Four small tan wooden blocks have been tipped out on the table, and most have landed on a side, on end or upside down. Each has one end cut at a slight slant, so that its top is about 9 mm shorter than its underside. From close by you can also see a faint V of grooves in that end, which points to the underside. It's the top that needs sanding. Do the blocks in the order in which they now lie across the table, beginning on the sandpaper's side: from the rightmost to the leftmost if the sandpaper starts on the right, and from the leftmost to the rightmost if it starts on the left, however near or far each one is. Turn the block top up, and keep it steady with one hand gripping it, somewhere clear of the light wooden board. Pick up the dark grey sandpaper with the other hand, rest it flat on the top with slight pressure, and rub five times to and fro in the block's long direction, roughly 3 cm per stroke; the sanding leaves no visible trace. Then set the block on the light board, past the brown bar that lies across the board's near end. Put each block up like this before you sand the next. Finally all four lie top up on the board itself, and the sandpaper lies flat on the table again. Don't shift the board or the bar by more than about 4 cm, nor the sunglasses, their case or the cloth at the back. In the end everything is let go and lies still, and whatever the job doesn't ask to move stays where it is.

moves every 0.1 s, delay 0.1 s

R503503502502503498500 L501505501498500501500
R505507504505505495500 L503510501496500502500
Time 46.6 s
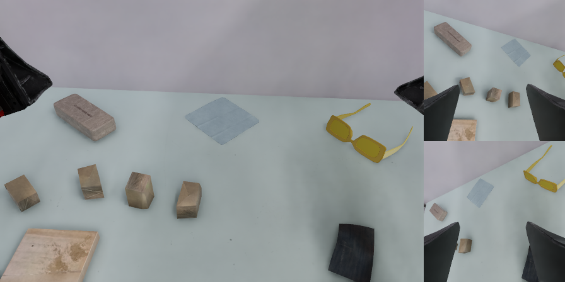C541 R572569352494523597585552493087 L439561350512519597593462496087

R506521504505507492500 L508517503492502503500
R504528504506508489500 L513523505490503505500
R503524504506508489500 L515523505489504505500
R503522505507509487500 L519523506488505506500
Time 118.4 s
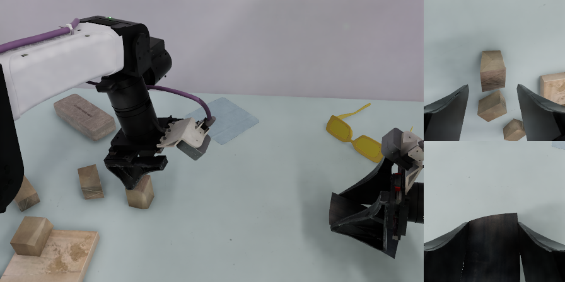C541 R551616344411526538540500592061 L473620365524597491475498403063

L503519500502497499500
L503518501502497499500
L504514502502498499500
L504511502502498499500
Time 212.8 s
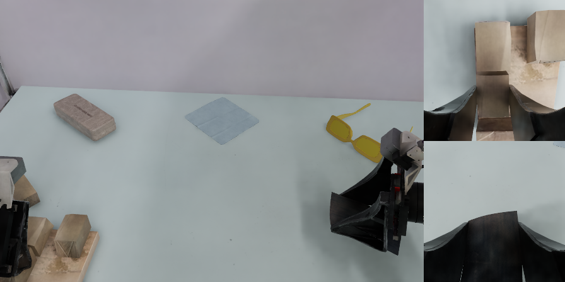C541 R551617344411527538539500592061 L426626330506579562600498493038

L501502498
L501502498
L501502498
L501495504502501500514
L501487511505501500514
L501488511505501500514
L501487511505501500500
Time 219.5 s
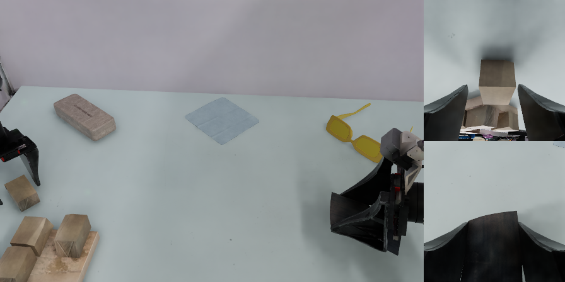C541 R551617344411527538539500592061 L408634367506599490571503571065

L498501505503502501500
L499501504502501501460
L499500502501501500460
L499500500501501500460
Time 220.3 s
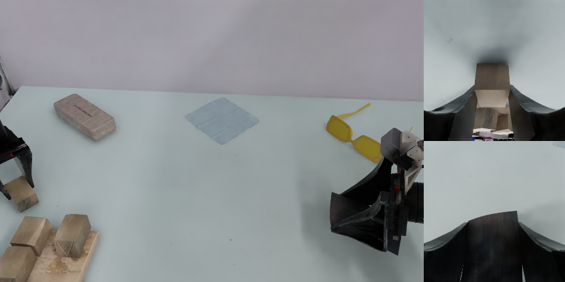C541 R551617344411527538539500592061 L408634369506600492571501570038

L497486500
L497475503505502506490
L498465507510504509490
L507452500514507513490
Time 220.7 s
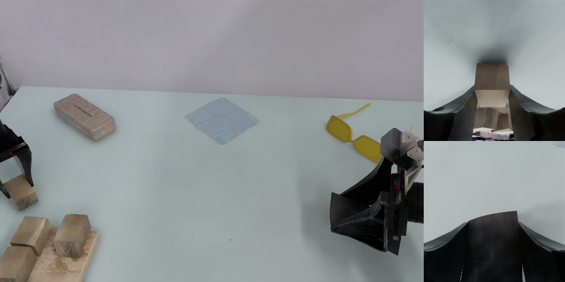C541 R551617344411527538539500592061 L408633369505600493572501569038

L517440493518510516490
L532436484521512518490
L539438481523513518490
L537452482522511516490
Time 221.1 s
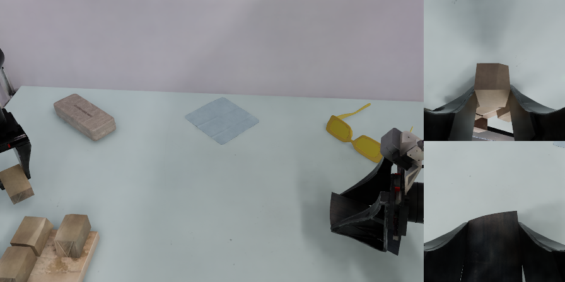C541 R551617344411527538539500592061 L416616361491599509580501560038

L532464486521508514490
L526475490519505513490
L526481489518504512490
L528481488520504511490
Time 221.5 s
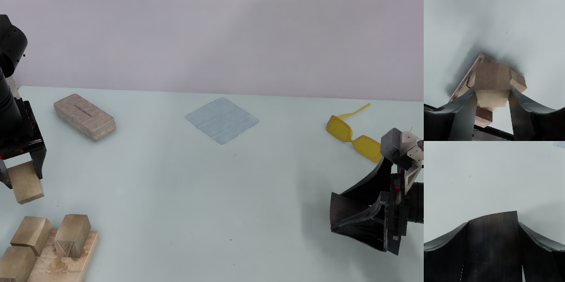C541 R551617344411527538539500592061 L426608353484596525587502550038

L527481490520503510490
L528481489521502509490
L528483490522502509490
L526488490520501508490
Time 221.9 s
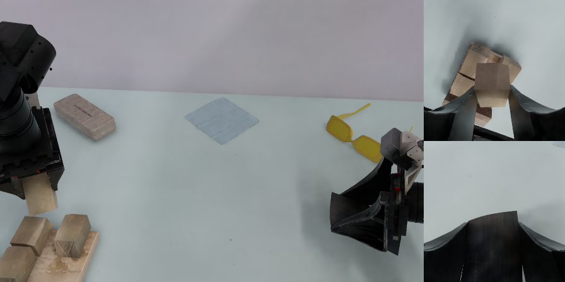C541 R551617344411527538539500592061 L436604345480589540591502541038

L528489489522501507490
L530488491524501505490
L528489493524500504490
L530490493525500503490
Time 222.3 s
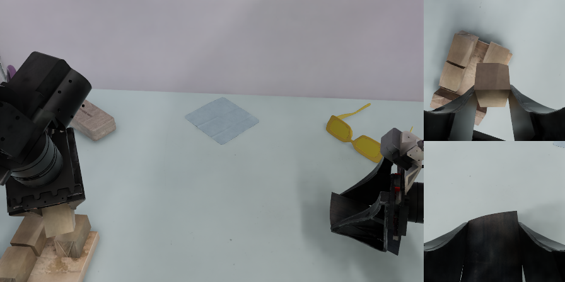C541 R551617344411527538539500592061 L446604337479581555595503532038

L531492494525500501490
L531495493524500501490
L532498492524500499490
L532500493525499498490
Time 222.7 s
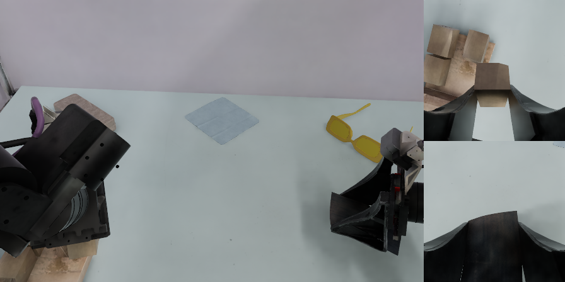C541 R551617344411527538539500592061 L456605330483570569597502523038

L533503491525500497490
L525498497521498496490
L526498498521499494490
L528500498521500494490
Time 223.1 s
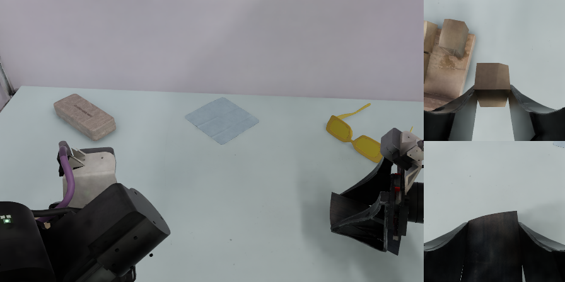C541 R551617344411527538539500592061 L466610323488559580599500514038

L533508492521503495490
L529505493517502496490
L525508494517502496490
L521509494517502496490
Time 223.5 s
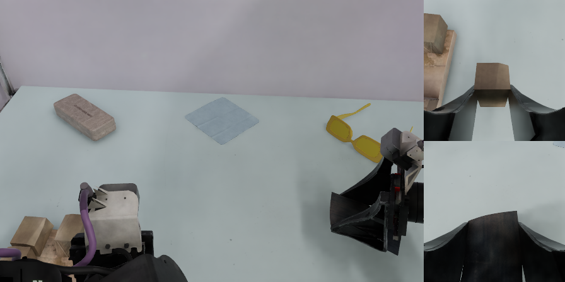C541 R551617344411527538539500592061 L474614318496549587600498505038

L519514490517504498490
L517509493514502497490
L511505498512500497490
L506502501511499497490
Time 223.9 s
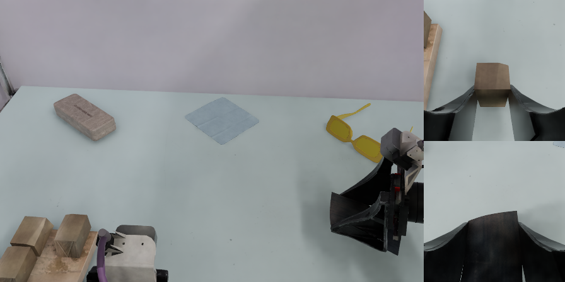C541 R551617344411527538539500592061 L478621313503541591600501497038

L502505500509499499490
L500505499508499500490
L502503500507499500490
L501499502507498499490
